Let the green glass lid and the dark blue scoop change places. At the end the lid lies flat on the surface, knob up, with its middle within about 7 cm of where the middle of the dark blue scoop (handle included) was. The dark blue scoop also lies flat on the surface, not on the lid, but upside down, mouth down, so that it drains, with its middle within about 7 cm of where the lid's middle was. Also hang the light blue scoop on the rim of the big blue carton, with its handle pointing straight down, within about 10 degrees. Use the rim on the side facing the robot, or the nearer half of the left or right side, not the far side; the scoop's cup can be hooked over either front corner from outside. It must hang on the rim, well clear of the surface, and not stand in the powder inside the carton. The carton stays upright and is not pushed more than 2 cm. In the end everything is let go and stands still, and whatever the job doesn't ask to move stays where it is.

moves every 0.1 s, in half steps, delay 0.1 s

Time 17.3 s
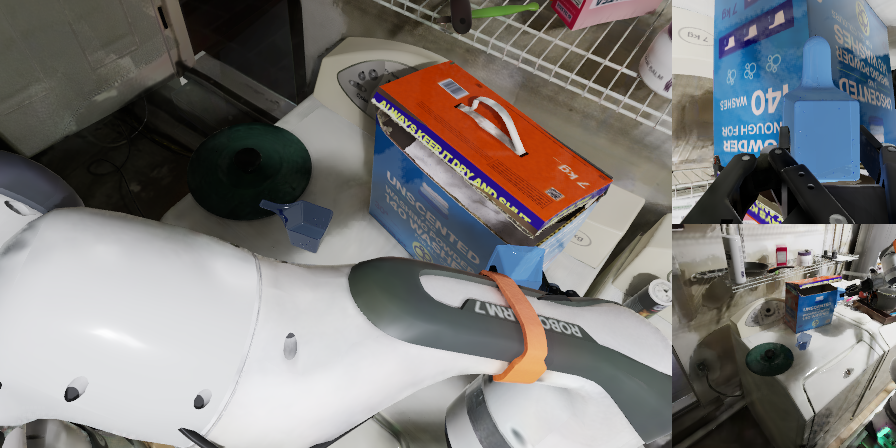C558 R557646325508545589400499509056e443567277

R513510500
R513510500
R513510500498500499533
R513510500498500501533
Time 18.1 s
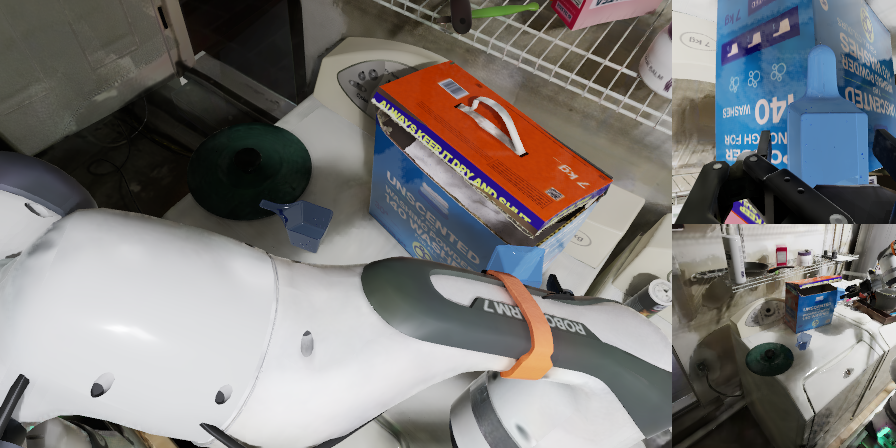C558 R558649326507545589400499509086e445568278

R501490496
R497492497
R495496497
R494498500
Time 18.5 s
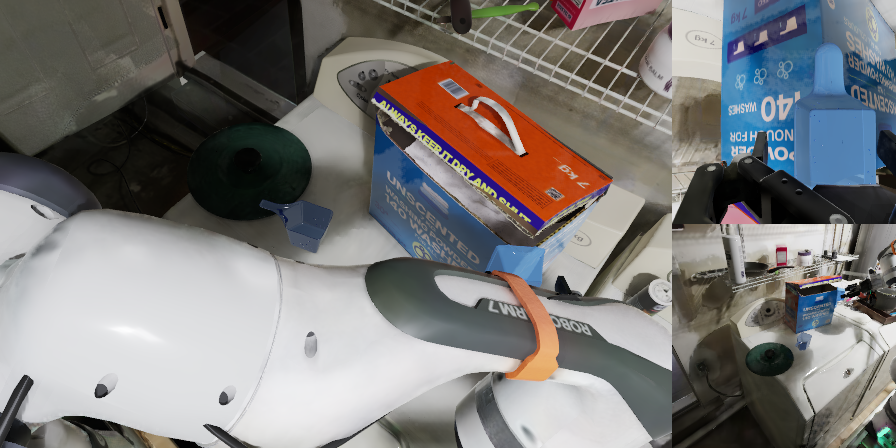C558 R559648326508545589400500509088e446568277

R492498500
R492498500
R492498500
R489488472
R487478452
R487476441
R483478436
R483484444
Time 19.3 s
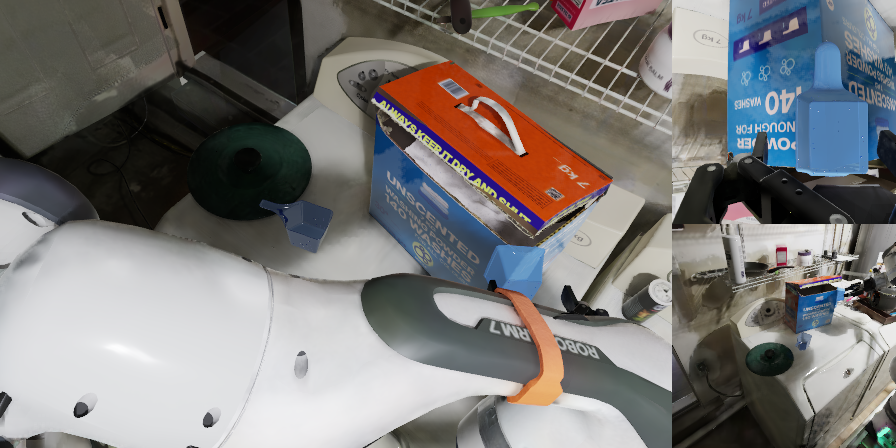C558 R560646321509545589401501510088e445567276

R484490455
R485494463
R487496471
R488496474
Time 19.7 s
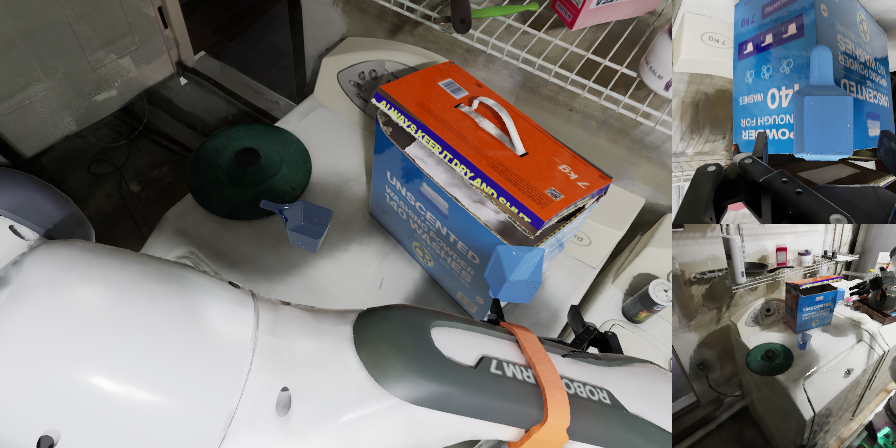C558 R559643314510544589401501511088e444567274

R489496476
R489496476
R490496474
R491496478
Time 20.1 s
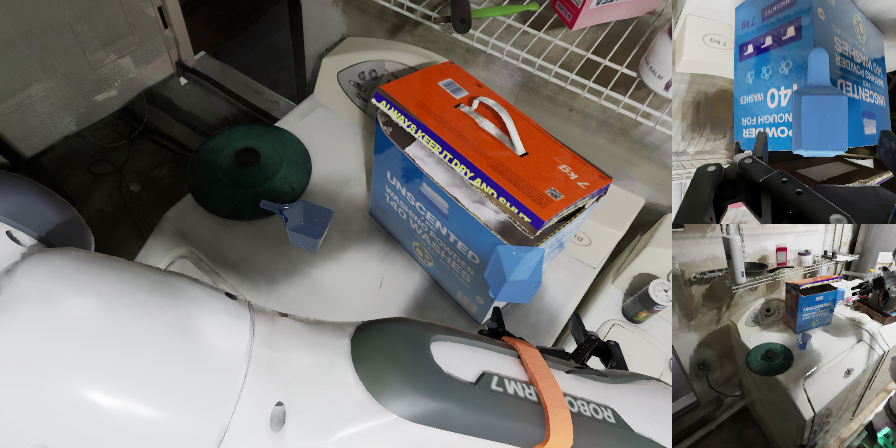C558 R558643311510544589401500511088e443567273

R490498482
R492498488
R491500492
R492500494
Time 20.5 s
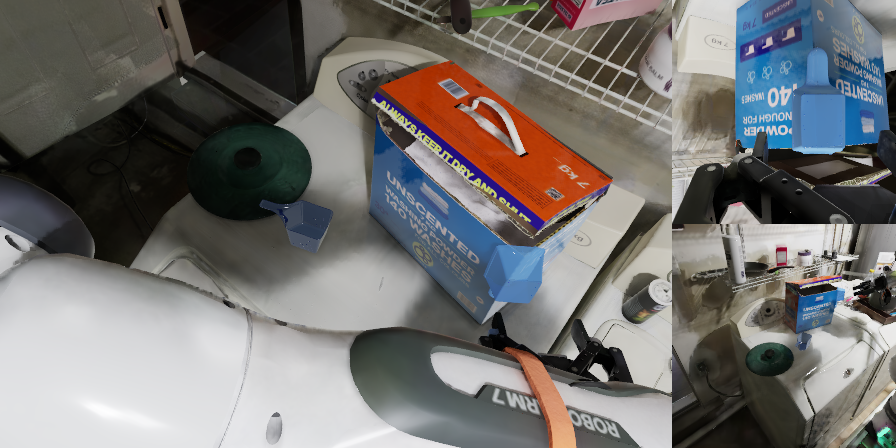C558 R558642309510544589401500511088e443566273

R492502494
R492502494
R494500493
R497500497
hold
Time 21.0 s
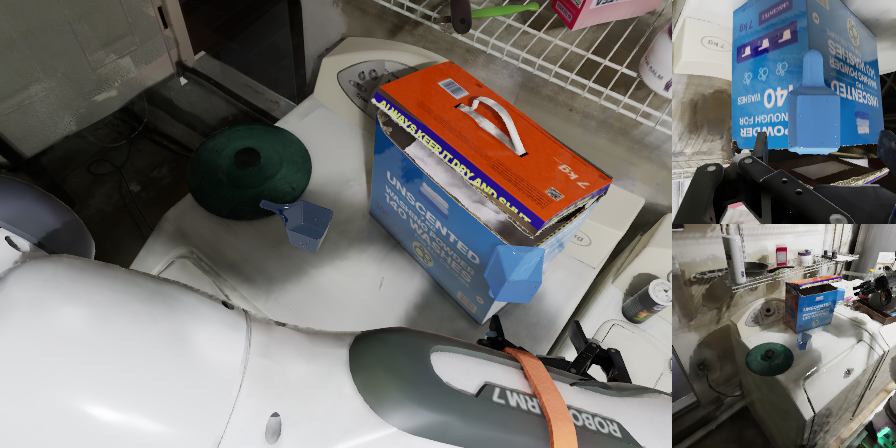C558 R557642308508545589400500509088e443566273

hold
hold
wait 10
R490512501494504516500
R477522501488508531500
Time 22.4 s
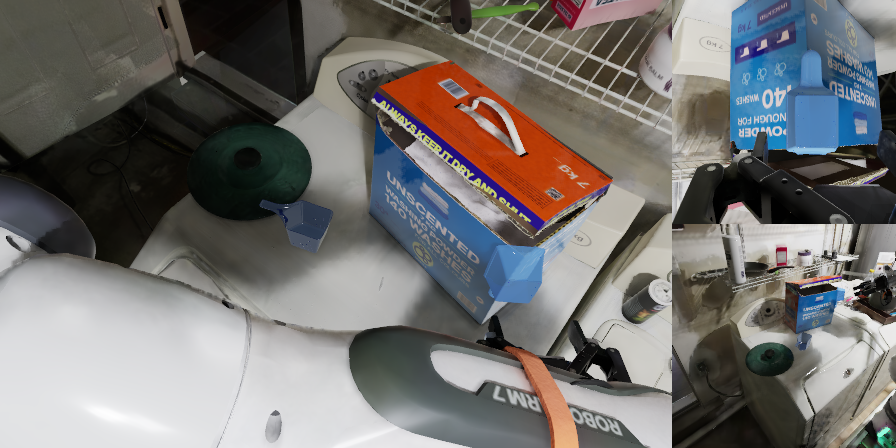C558 R557642308508545589400500508088e443567273

R467530502481512541500
R463532503478514544500
R461530503475516543500
R459528504473518544500
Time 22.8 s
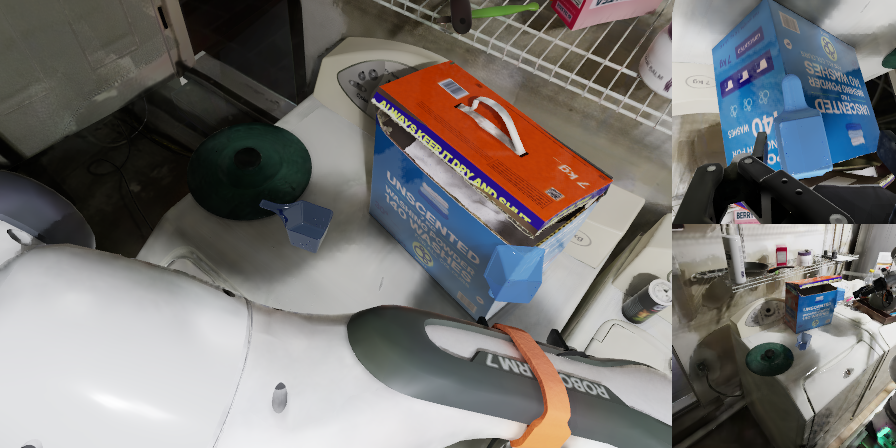C558 R553647308501553585402483512088e443567274

R457526503473520542500
R453526504473522542500
R450526507470524538500
R447526510470524538500
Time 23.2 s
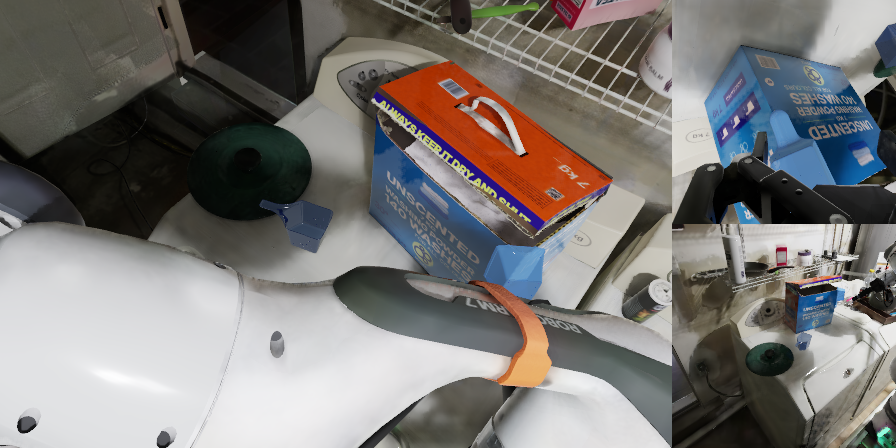C558 R548653309493565576411461524088e442566275

R444524515469524536500
R443522517467524535500
R442520524466524531500
R442516530463524530500
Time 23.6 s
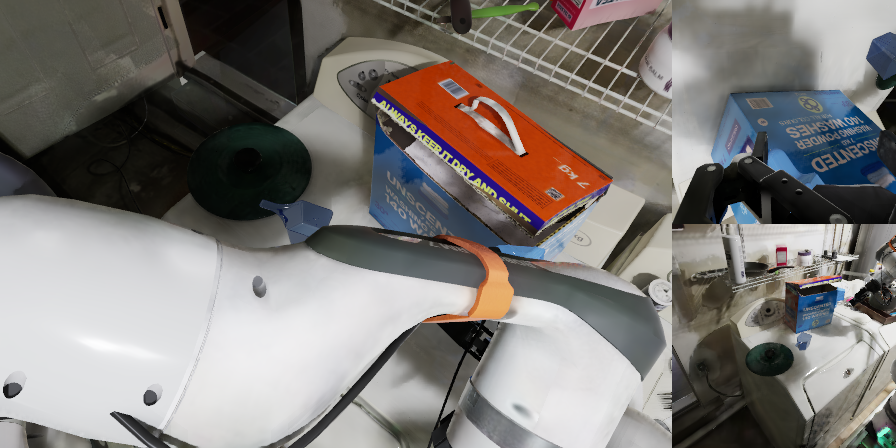C558 R542657310486574566422451538088e440565277

R441512539462526526500
R439508546459526523500
R438506550458528519500
R436506553457528515500
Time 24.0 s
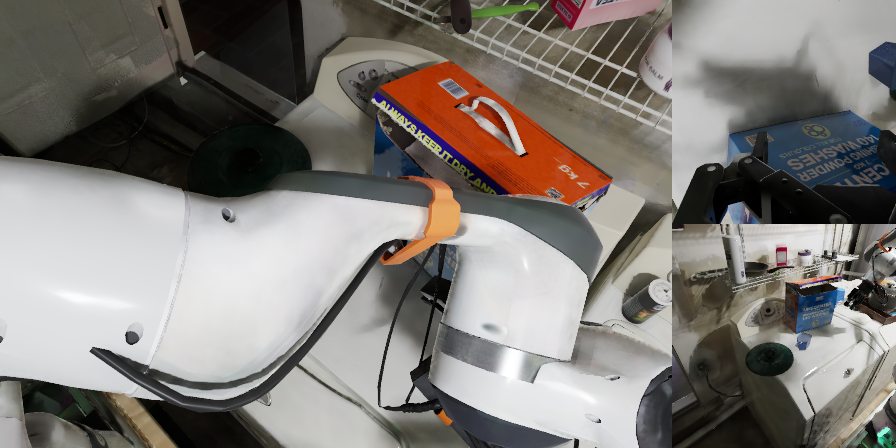C558 R535660316479584550437450559088e436563279

R435506553457528511500
R433506554457530509500
R433508554457532503500
R433508554458532498500
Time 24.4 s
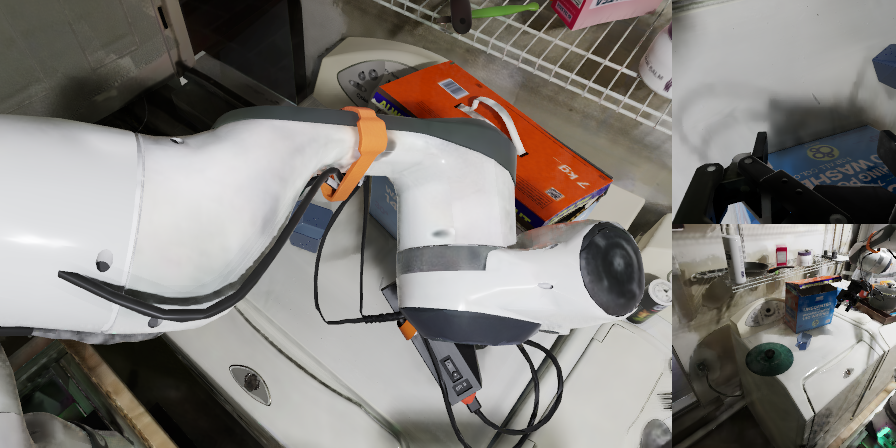C558 R528662324478592531450462577088e431561281

R431508554458532494500
R427508555460534491500
R427510557462534484500
R427510557465536481500
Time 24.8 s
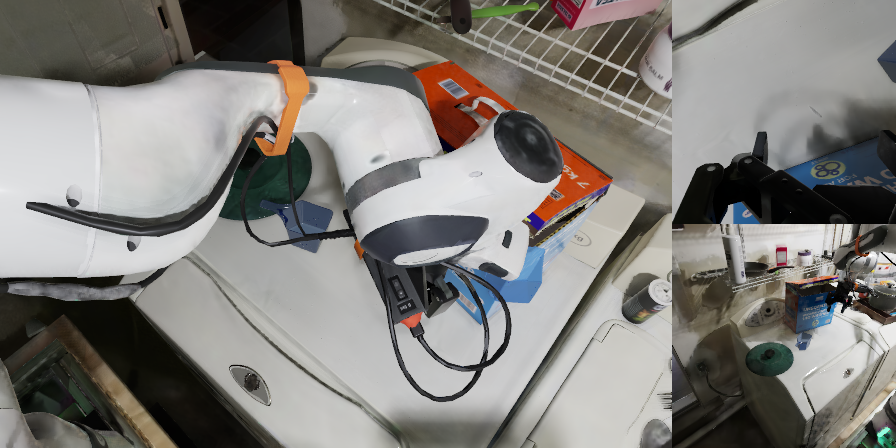C558 R521663332481597514461479590088e426560283

R426510558468536476500
R424510559471536473500
R424510559476536468500
R422512559479536465500
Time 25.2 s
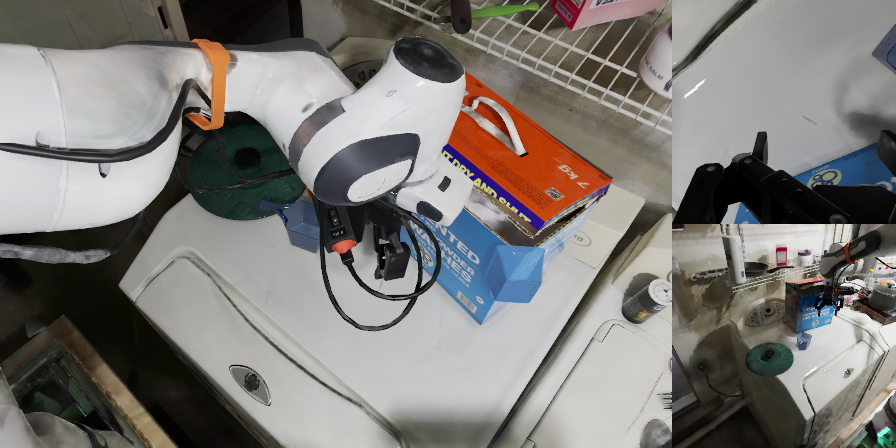C558 R511665343493600496479503598088e420559284

R422514559485538463500
R420516560488538462500
R440512537496526472500
R442516536500526471500
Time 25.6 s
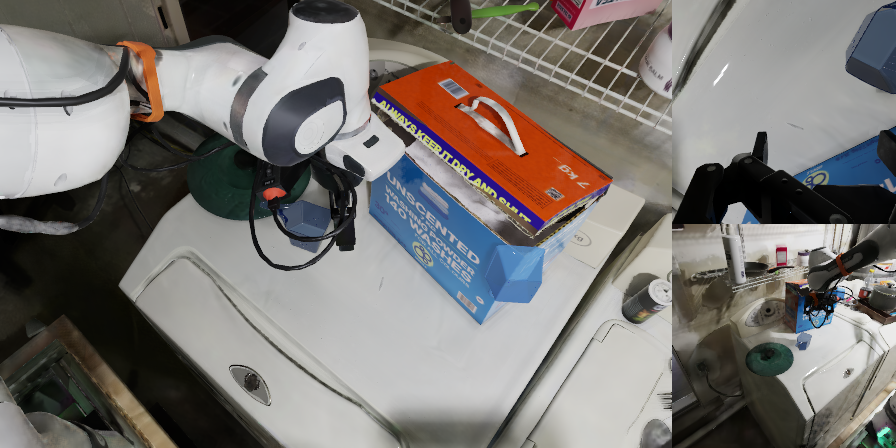C558 R503666353507599486498514599088e416558285

R445520538501528470500
R452518527503522474500
R443522534506522477500
R447524533508522479500
